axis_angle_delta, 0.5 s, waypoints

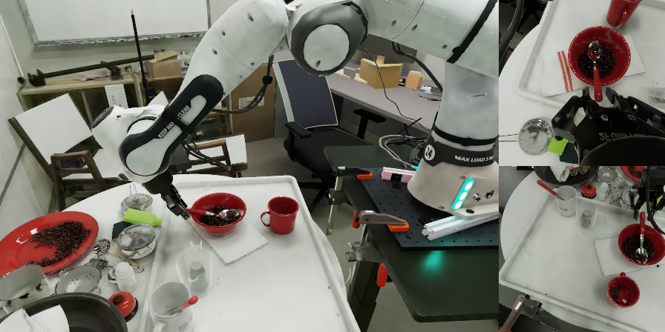R 631 -115 80, -40 -15 -91, -34 94 0, 42. Camera 469 560 626, -3 -86 -51, -100 4 0

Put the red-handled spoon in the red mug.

position: 0.0 0.0 0.0; rotation: -0.37 -0.14 -0.92 0.3; gripper: 0.0
